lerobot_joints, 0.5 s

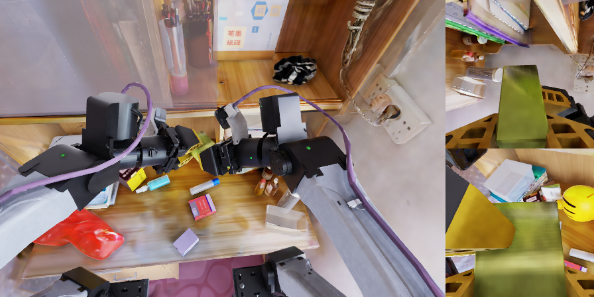R joints 9 56 52 -41 -41 -6, 241 -60 417, 42 73 -53, 64 -66 -39, 50. L joints -29 63 51 -19 30 -67, 257 -26 426, 41 -79 -46, 12 -45 89, 23. Camera -40 -34 807, 60 -11 -79, -11 -99 6
{"right_j1.pos": 8.7, "right_j2.pos": 56.3, "right_j3.pos": 51.8, "right_j4.pos": -40.7, "right_j5.pos": -41.3, "right_j6.pos": -5.7, "right_grip.pos": 54, "left_j1.pos": -28.9, "left_j2.pos": 63.3, "left_j3.pos": 51.1, "left_j4.pos": -19.4, "left_j5.pos": 29.9, "left_j6.pos": -67.2, "left_grip.pos": 25}

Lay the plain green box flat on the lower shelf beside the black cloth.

{"right_j1.pos": 8.7, "right_j2.pos": 56.0, "right_j3.pos": 52.0, "right_j4.pos": -40.7, "right_j5.pos": -40.6, "right_j6.pos": -5.7, "right_grip.pos": 50, "left_j1.pos": -28.1, "left_j2.pos": 62.4, "left_j3.pos": 51.0, "left_j4.pos": -22.1, "left_j5.pos": 31.8, "left_j6.pos": -65.8, "left_grip.pos": 64}
